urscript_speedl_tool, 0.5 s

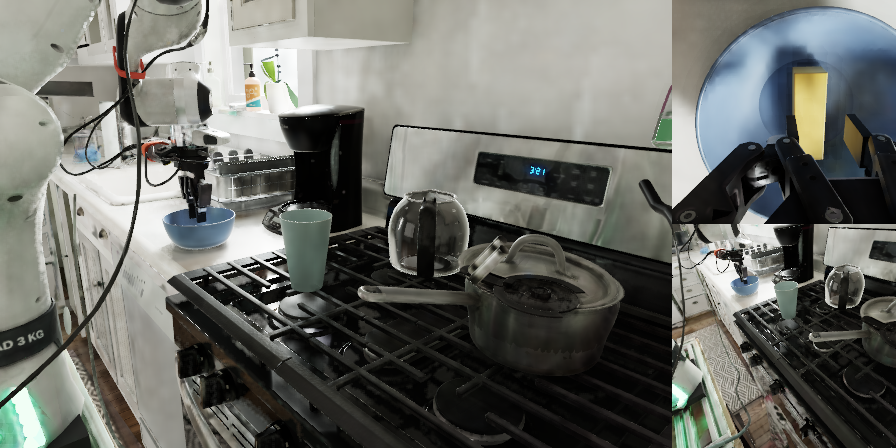R -334 312 1121, 0 100 1, -63 -1 78, 40. Camera 379, 0 28 96, 100 0 0

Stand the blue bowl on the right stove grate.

speedl(in_tool([-0.009, -0.089, -0.018, -0.16, 0.00, 0.00]), a=5)
rq_move(141)
